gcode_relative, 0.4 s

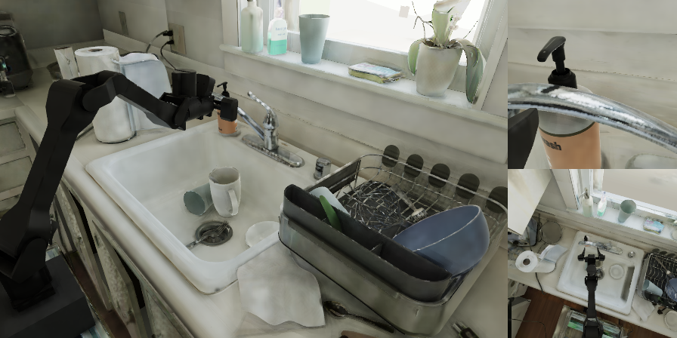R 614 218 162, 93 33 -15, 33 -94 -3, 86. Camera 21 -590 533, 57 63 -52, 75 -67 0

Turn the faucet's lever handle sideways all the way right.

G91 G1 X29.4 Y-36.6 Z4.8 A14.9 B9.7 C-11.5 S86.0
